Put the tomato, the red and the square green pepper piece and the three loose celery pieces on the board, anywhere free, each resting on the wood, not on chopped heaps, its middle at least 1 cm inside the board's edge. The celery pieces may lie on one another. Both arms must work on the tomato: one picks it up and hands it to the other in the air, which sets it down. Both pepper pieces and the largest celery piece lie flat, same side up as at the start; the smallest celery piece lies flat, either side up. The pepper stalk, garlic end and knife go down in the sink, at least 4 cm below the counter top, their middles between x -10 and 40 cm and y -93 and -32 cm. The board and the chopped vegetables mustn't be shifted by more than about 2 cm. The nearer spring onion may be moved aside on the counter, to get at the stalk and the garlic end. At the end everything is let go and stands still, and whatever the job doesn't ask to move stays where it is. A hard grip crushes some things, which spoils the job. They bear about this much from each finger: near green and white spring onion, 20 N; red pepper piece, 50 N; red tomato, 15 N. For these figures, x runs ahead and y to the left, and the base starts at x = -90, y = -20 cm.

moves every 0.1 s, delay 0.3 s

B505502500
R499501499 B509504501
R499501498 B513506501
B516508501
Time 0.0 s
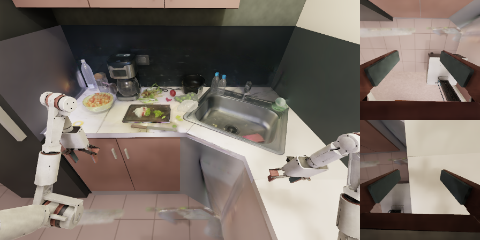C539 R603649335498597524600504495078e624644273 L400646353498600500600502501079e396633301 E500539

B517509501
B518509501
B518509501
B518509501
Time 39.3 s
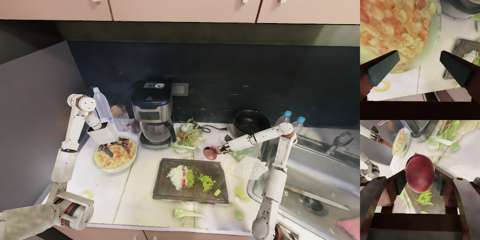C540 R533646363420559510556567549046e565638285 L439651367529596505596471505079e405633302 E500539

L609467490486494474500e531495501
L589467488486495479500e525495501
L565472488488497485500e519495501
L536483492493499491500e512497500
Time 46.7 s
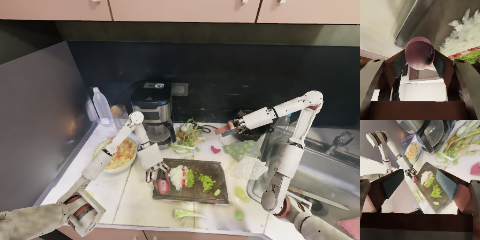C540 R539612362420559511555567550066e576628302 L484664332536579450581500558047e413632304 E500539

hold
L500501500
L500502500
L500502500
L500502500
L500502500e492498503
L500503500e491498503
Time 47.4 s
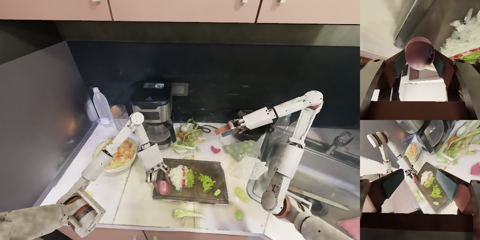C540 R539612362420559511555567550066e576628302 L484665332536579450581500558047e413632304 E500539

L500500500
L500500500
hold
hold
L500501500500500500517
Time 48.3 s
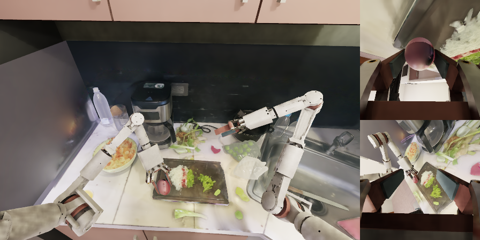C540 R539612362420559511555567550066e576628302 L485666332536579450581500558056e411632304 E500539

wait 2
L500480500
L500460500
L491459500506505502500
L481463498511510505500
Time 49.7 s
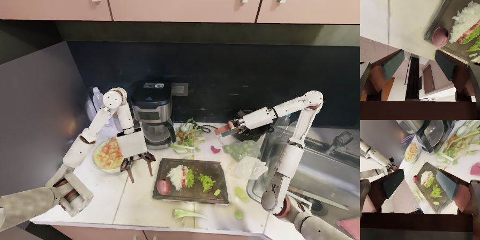C540 R539612362420559511555567550066e576628302 L463637328513594468594498534063e404621315 E500539

hold
hold
hold
R499504503498502499500e500500500
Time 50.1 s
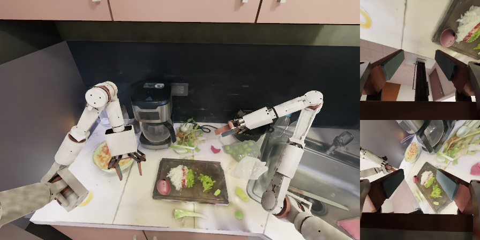C540 R539612362420559511555567550066e576628302 L456632327507597475596500526063e401618317 E500539

R494514512491506495500e499497503
R488527522483510490500e498492508
R487540530479514485500e497489511
R490551533478519479500e496487512
R497558532478522474500e496485513
R509561529481524471500e496484514
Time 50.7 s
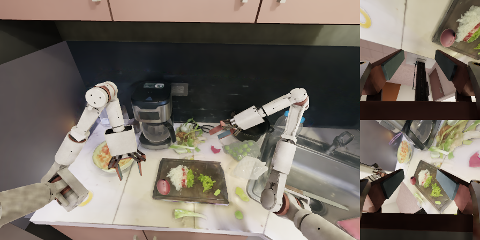C540 R536622369428569508568568528066e575626303 L456632327507597475596500526063e401618317 E500539

R521558527486524469500e496485513
R529550523491522470500e497485512
R533538519496519473500e497488510
R530525514498514479500e498490507
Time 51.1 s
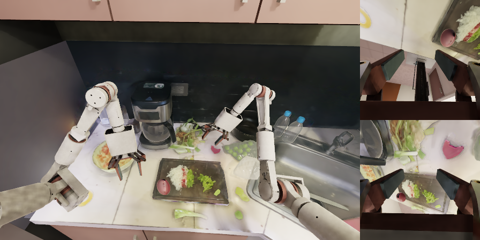C540 R538648383463593502591537480066e574620309 L456632327507597475596500526063e401618317 E500539

R519513508499507488500e499493505
R507504503500502496500e499498501
hold
hold
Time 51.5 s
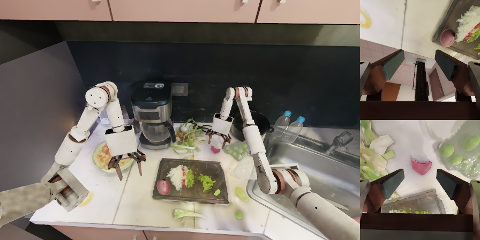C540 R551663390498600500589502455066e573615313 L456632327507597475596500526063e401618317 E500539

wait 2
R499512500e500504497
R498535501500501500500e500512491
R498540499e500513490
R499520497e500507495
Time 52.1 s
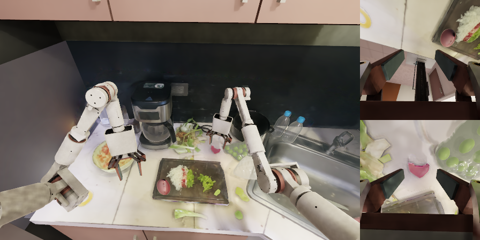C540 R552664391500600500589500454066e572615313 L456632327507597475596500526063e401618317 E500539

R500504498
R497511497e499504497
R499504498
R497508496
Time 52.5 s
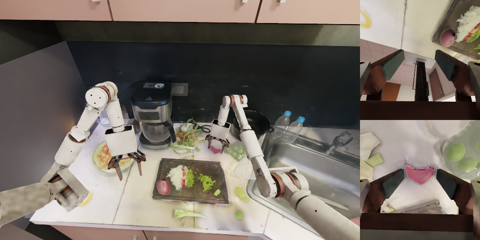C540 R551673392500600500588500453066e572617311 L456632327507597475596500526063e401618317 E500539

R499502499
hold
hold
hold
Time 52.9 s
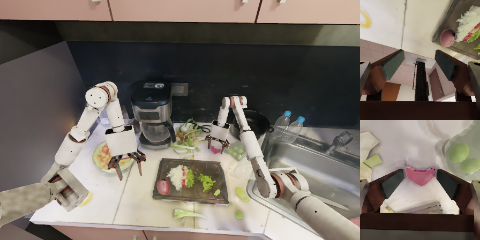C540 R551674392500600500588500453067e572618310 L456632327507597475596500526063e401618317 E500539

R500498500
R501496500
R500497500500501500495
R500499500500501500495
R500500500500500500491
R500500500500500500491
R500500500500500500491
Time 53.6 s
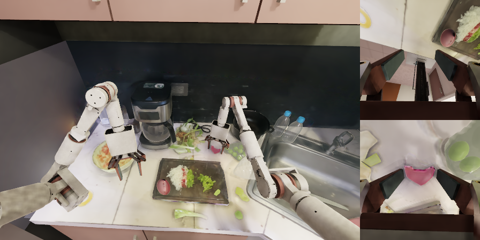C540 R551674391500600500588500453065e572618310 L456632327507597475596500526063e401618317 E500539

R500500500500500500491
R501500500500500500491
R500500500500500500491
R500501500500500500495
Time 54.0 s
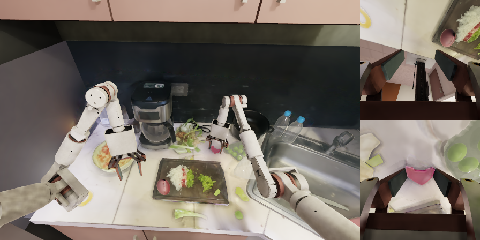C540 R551673391500600500588500453055e572617311 L456632327507597475596500526063e401618317 E500539

R500500500500500500495
R500478500500500500495
R500457499500500500505
R500471502
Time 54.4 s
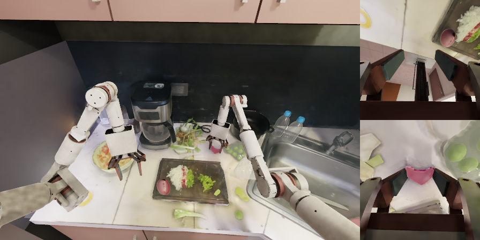C540 R551673391500600500588500453053e572617311 L456632327507597475596500526063e401618317 E500539

R500493502
hold
hold
hold
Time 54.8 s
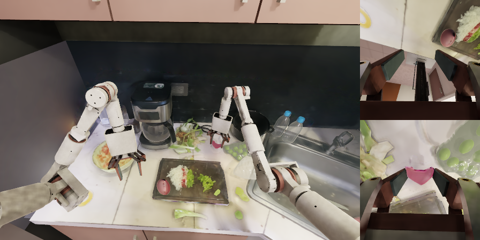C540 R551662391500600501588500452053e572614313 L456632327507597475596500526063e401618317 E500539

R500500497e503504498
R498500487502501501500e512516492
R493503472503500501500e522529484
R489511454502497500500e528535478
R486516440500494499500e530535475
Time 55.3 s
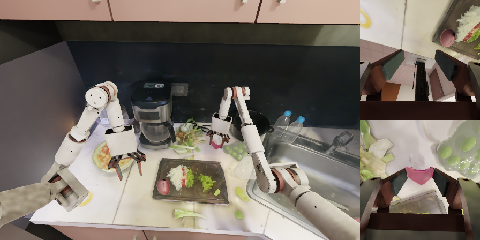C540 R550662390500600501588501452053e573616312 L456632327507597475596500526063e401618317 E500539

R488519437498492498500e526529476
R493515456498493498500e517518484
R499506483499497499500e507507494
R501502497
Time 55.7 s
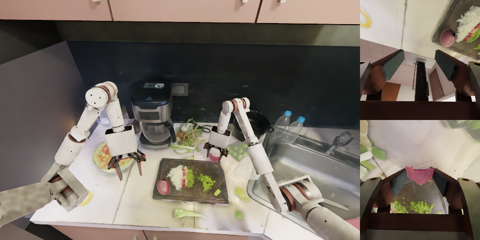C540 R544666369499600502590502457053e583628304 L456632327507597475596500526063e401618317 E500539

hold
hold
hold
R500499500500500500514
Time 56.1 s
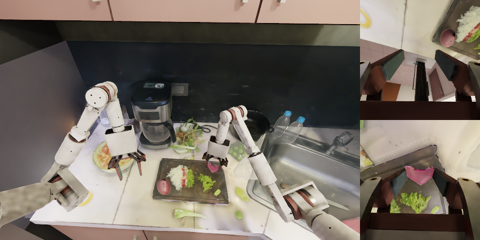C540 R542669360500600500592500461053e587633300 L456632327507597475596500526063e401618317 E500539

R500500500500500500510
R500500500500500500507
hold
hold
hold
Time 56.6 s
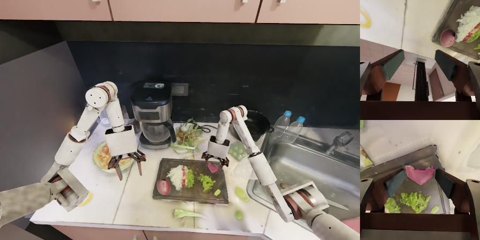C540 R542669360500600500592500461062e587632300 L456632327507597475596500526063e401618317 E500539

R500488500
R500476500
R496472508501492500473
R493472515501485500473
R496484510500491500482
R499496503
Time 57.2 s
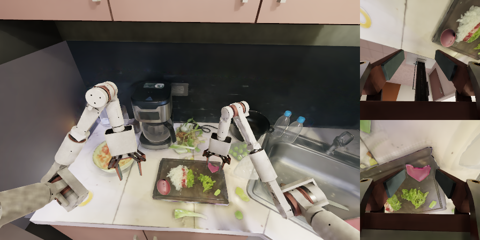C540 R543663361500600500593500463058e586630302 L456632327507597475596500526063e401618317 E500539

hold
hold
hold
R499500502e498499500
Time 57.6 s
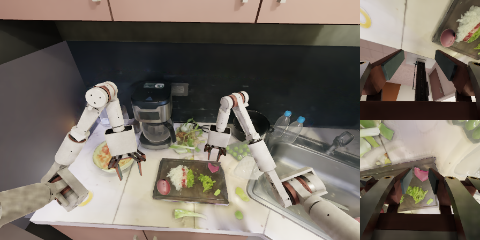C540 R541657364500600501596500473035e586625308 L456632327507597475596500526063e401618317 E500539

R497499508501497500500e495497502
R495498515501493501500e491494504
R493498521501490501500e487492505
R491498525501488501500e484489507
R490499527501486501500e482487507
R489500527501483501500e480486507
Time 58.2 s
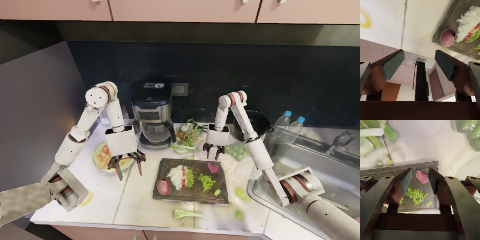C540 R540657368500600501598501481035e583623308 L456632327507597475596500526063e401618317 E500539

R488501525501481500500e478484506
R488503523500481499500e478483506
R486504519500480499500e478483506
R486505515499479499500e480484504
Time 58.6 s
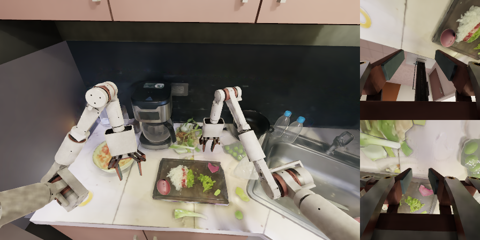C540 R536657380498600503600501506035e575618311 L456632327507597475596500526063e401618317 E500539

R487506512499480498500e481484504
R487505509499483498500e484487502
R489505505499485499500e487489501
R492504503499488499500e490493500
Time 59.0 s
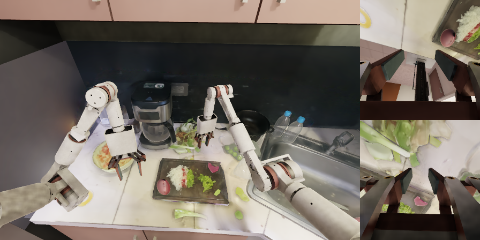C540 R532660389500600502593499538035e566611314 L456632327507597475596500526063e401618317 E500539

R495503501500494499500e494495500
R497500500e498499500
hold
hold
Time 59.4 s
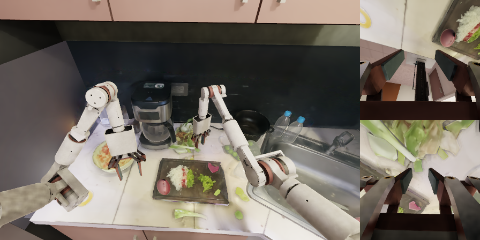C540 R528662391502600501583498555035e561607315 L456632327507597475596500526063e401618317 E500539

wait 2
R499508500500498500500e501502499
R498524498500494500500e502509495
R499526496499493500500e501511494
R500513497499497500500e500505497
R500502499
